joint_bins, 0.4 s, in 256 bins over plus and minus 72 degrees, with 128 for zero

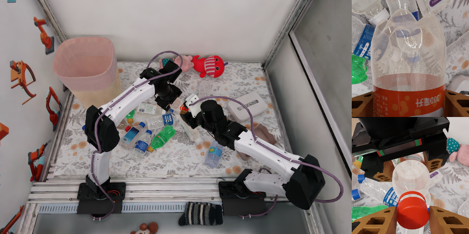R joints 43 65 45 -7 4 -6, 285 -59 223, 70 54 -47, 66 -74 12, 29. L joints -41 115 112 -65 1 -88, 354 -2 180, 24 -27 -93, 71 -61 36, 54. Camera -167 4 958, 49 -2 -87, -1 -100 2

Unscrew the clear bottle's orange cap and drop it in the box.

128 121 127 121 127 65 44 128 128 128 128 128 128 125
